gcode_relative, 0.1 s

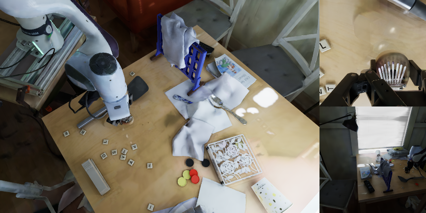R 492 -254 46, -1 0 -100, 18 98 0, 52. Camera 738 -534 820, -14 43 -89, 95 30 0

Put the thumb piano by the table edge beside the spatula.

G91 G1 X-24.7 Y0.6 Z0.3 A0.2 B0.2 C-2.8 S12.9
